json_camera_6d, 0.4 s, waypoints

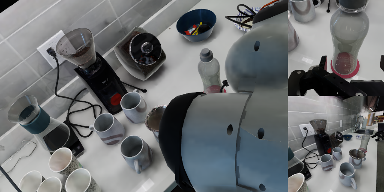R 273 -73 881, -51 15 85, 47 -77 42, 87. Camera 846, -31 -59 -75
{"arm": {"position": [0.273, -0.073, 0.881], "rotation": [-0.719, -0.614, -0.325, 0.470, -0.775, 0.423], "gripper": 0.087}}

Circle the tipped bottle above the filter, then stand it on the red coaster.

{"arm": {"position": [0.231, -0.060, 0.945], "rotation": [-0.721, -0.611, -0.328, 0.469, -0.778, 0.417], "gripper": 0.088}}
